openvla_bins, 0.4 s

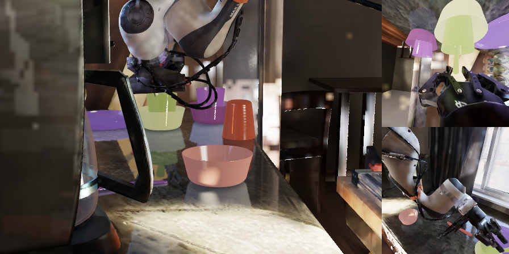R -77 -135 1433, 9 25 97, -100 5 8, 46. Camera 271, 0 -98 -19

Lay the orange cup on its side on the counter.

128 128 128 128 128 128 130
